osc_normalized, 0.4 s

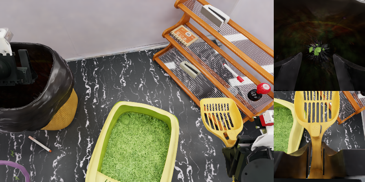R 173 -244 298, 75 -12 -65, -16 -99 0, 23. L 520 312 254, 69 -11 -71, -16 -99 0, 74. Camera 150 -7 743, 44 -7 -89, -17 -98 -1

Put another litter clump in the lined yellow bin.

[0.000, 0.000, 0.000, 0.000, 0.000, 0.000, 1.00, -0.131, -0.116, 0.448, -0.036, -0.226, -0.094, -0.73]
